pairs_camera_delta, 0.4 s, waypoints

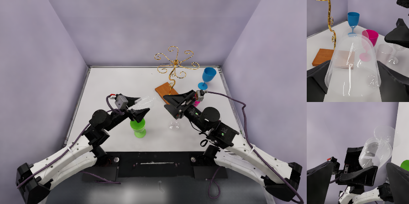R 63 -1 595, -66 -64 38, 11 42 90, 86. L -49 10 641, 79 -58 18, 58 64 -50, 67. Camera 853, 0 -51 -86

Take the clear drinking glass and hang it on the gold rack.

R: position x=+2 y=-9 z=-8 rotation rx=+0.6 ry=-2.1 rz=+3.2 | L: position x=-1 y=-9 z=-41 rotation rx=+8.6 ry=+5.7 rz=-1.3 grip=-14
